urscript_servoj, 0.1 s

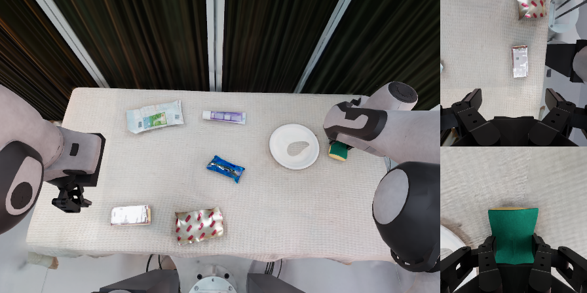R joints -17 32 -3 -118 4 150 -50, 554 -446 26, 0 1 -100, -31 -95 -1, 44. L joints 1 -40 1 -154 1 112 44, 321 260 304, -5 1 -100, -100 -4 5, 85. Camera 198 -32 867, 37 1 -93, 4 -100 0
servoj([-0.2881, 0.5638, -0.0549, -2.0557, 0.0738, 2.6100, -0.8680]) # right
rq_move(123) # right
servoj([0.0148, -0.6946, 0.0137, -2.6894, 0.0153, 1.9474, 0.7664]) # left
rq_move(0) # left

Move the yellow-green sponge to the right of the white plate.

servoj([-0.2844, 0.5777, -0.0591, -2.0355, 0.0691, 2.6062, -0.8637]) # right
rq_move(242) # right
